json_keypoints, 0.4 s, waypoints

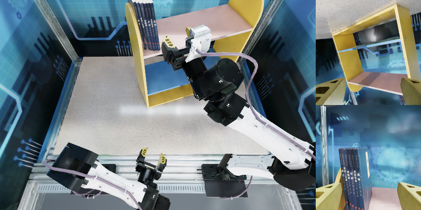R 290 -54 547, 87 39 31, 40 -92 4, 59. L 57 20 155, 93 -25 -29, 32 92 24, 60. Camera -114 0 849, 50 0 -86, 0 -100 -1
{"right": {"points": [185.4, -101.0, 509.6, 273.8, -17.9, 545.0, 305.2, -90.7, 548.3]}, "left": {"points": [-53.8, 49.5, 189.3, 70.0, 56.4, 164.4, 44.5, -16.6, 145.0]}}

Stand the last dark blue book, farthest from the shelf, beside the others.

{"right": {"points": [184.2, -115.5, 495.5, 272.5, -26.4, 512.0, 308.2, -97.9, 513.5]}, "left": {"points": [-53.8, 49.6, 189.1, 70.0, 56.5, 164.5, 44.6, -16.3, 145.0]}}
